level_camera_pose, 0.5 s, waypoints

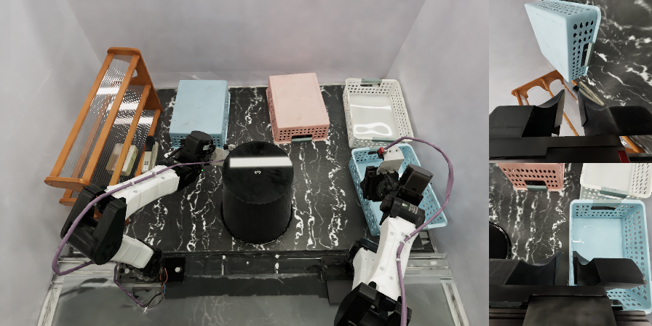R 355 813 407, -9 58 81, 99 0 10, 26. L -200 806 551, -2 58 81, 0 81 -58, 25. Camera 940, -2 86 51, 100 2 0
R589703352491558581599500510026 L450701388498558581500581442025

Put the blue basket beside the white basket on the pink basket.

R591716355491558581599500511044 L450702388498559581500581441026
